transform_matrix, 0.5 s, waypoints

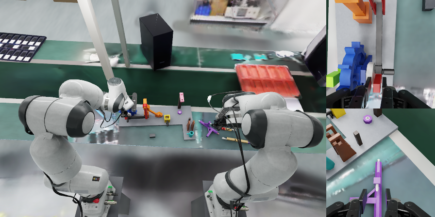R 443 -350 100, 31 39 -87, 80 -60 2, 36. L 472 258 120, 2 -2 -100, -100 -8 -2, 22. Camera -132 6 1185, 53 0 -85, 4 -100 2
right matrix: 0.514 0.800 0.311 0.443 0.698 -0.600 0.391 -0.350 0.499 0.016 -0.866 0.100; gripper: 0.036
left matrix: 0.082 -0.996 0.018 0.472 -0.996 -0.082 -0.016 0.258 0.018 -0.017 -1.000 0.120; gripper: 0.022

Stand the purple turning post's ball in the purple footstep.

right matrix: 0.508 0.803 0.313 0.444 0.701 -0.596 0.392 -0.350 0.501 0.020 -0.865 0.100
left matrix: 0.088 -0.996 0.016 0.471 -0.996 -0.089 -0.009 0.258 0.010 -0.015 -1.000 0.124
